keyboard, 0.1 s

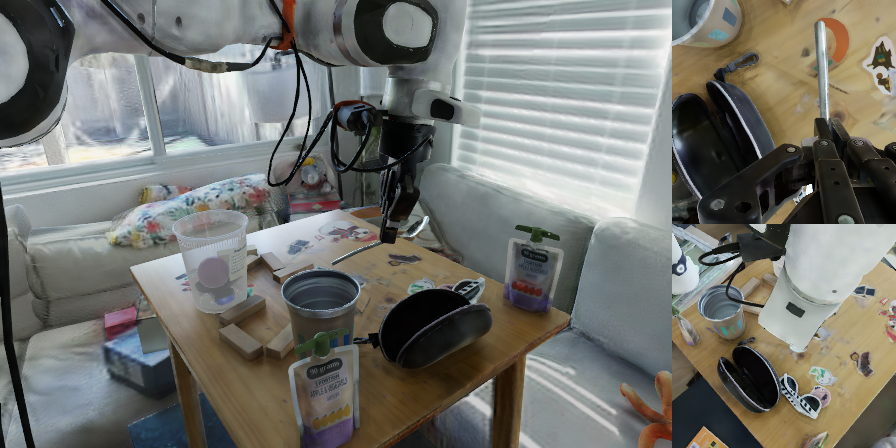R 69 267 606, -19 98 -12, -12 10 99, 7. Camera 398, -1 38 92, 100 3 0

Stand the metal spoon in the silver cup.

> a6 r17 s15 e2 l6 x6
